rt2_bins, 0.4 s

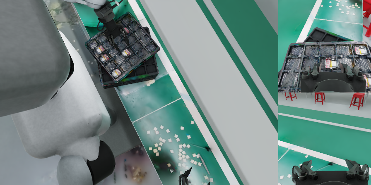R 292 -462 231, 74 28 -60, 37 -93 2, 89. L 270 198 143, 13 -60 -79, -98 -20 -1, 53. Camera 151 -199 1144, 8 16 -98, 89 -45 0

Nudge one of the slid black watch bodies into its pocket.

0 128 128 128 128 128 128 0 131 122 115 128 128 128 106
